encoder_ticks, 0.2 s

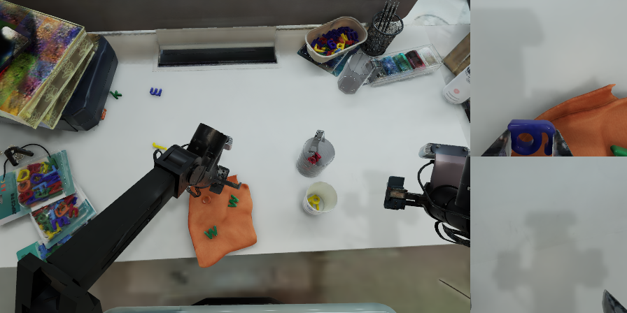R joints -11 70 64 -53 -1 -1, 298 -360 168, 49 -9 -87, -19 -98 0, 88. L joints -31 119 94 -48 -3 -7, 389 56 51, 24 -13 -96, -42 -91 1, 29. Camera 158 11 755, 37 -3 -93, -6 -100 0
1919,2840,2780,1440,2036,2040,88,1694,3398,3118,1496,2015,1964,29

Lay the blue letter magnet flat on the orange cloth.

1919,2840,2780,1440,2036,2040,87,1646,3345,3046,1520,2002,1934,25
